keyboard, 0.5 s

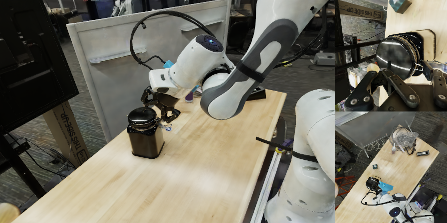R -87 418 567, -53 80 27, 72 60 -36, 61. Camera 599, -4 58 81, 100 6 0

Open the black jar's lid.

> a2 r4 w1 x1
